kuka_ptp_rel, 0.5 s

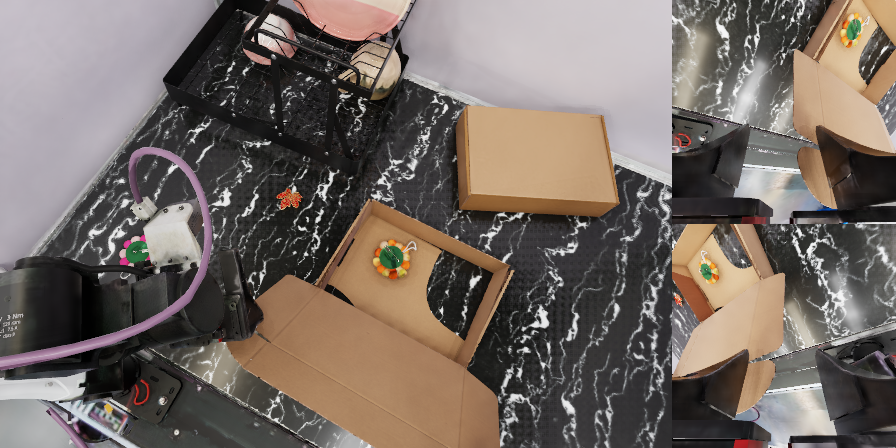R joints 20 44 61 -77 4 54, 139 -237 210, 52 10 -85, -46 -80 -38, 79. L joints -52 61 65 -71 -19 -80, 158 147 194, 49 -7 -87, 46 -83 32, 80. Camera 146 -20 750, 31 17 -94, 45 -89 -1

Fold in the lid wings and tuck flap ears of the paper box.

R: PTP_REL {A1 10.15, A2 2.02, A3 0.20, A4 0.28, A5 5.46, A6 8.74}
R: GRIP(79.6)
L: PTP_REL {A1 -3.66, A2 3.58, A3 1.64, A4 0.47, A5 -1.80, A6 -3.24}
L: GRIP(80.4)
